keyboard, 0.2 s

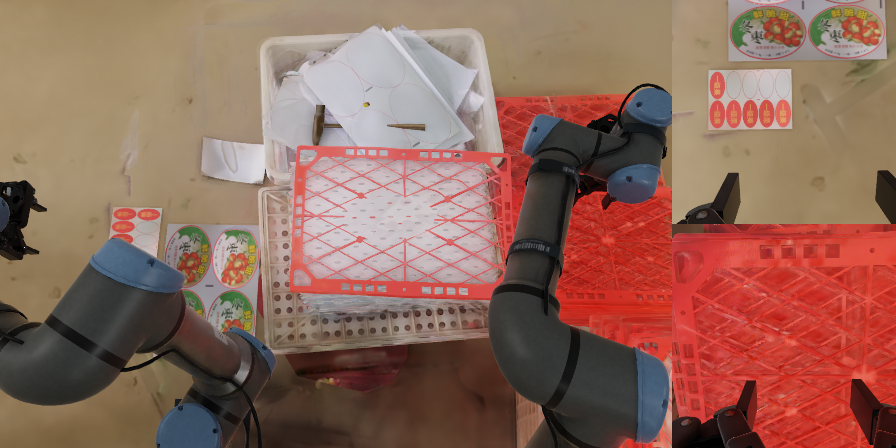R 525 1259 482, -2 98 -18, 100 2 -3, 65. L -612 1266 422, 25 97 -1, -2 0 -100, 87. Camera 1588, 0 94 33, 100 0 0

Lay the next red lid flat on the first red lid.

R> d36 f14 s39
